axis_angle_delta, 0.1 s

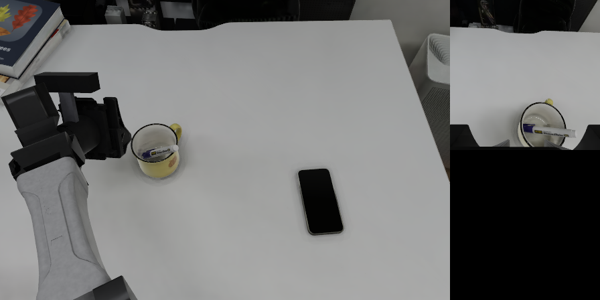R 539 178 162, 79 -24 -57, -17 -97 18, 45. Camera 147 -19 771, 52 -1 -86, 0 -100 1

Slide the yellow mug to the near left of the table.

position: 0.4 0.1 -2.7; rotation: -0.73 0.50 -0.46 3.4; gripper: 4.5
